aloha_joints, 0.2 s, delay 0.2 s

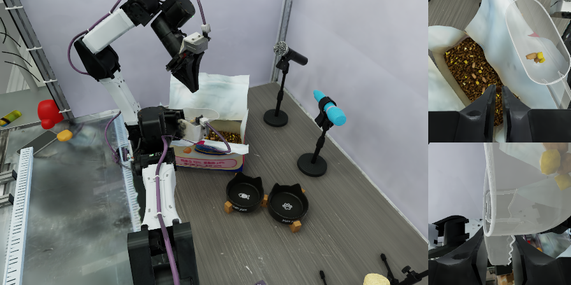R joints 81 71 55 5 20 85, 84 117 315, 46 87 -19, 4 -23 -97, 26. L joints -33 73 107 -80 20 20, 189 127 374, 36 -64 -68, -88 -48 0, 6. Camera 8 -529 843, 24 65 -72, 94 -34 0
[-0.583, 1.273, 1.867, -1.395, 0.343, 0.348, 0.07, 1.421, 1.247, 0.955, 0.090, 0.343, 1.486, 0.30]

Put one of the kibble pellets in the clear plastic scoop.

[-0.909, 1.336, 1.873, -1.298, 0.122, 0.106, 0.00, 1.421, 1.247, 0.955, 0.090, 0.343, 1.486, 0.00]
